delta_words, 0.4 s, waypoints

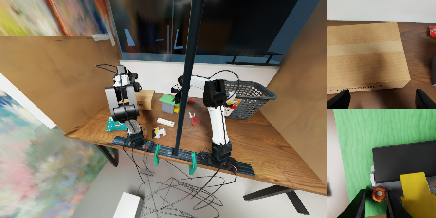R 123 478 688, -28 94 21, 60 0 80, 23. L -217 344 691, 17 58 80, 98 0 -21, 69. Camera 621, 0 63 78, 100 0 0

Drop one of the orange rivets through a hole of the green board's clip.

R left 1 up 7 away 4 tipaway 1 close 4 L right 0 tipaway 0 open 1
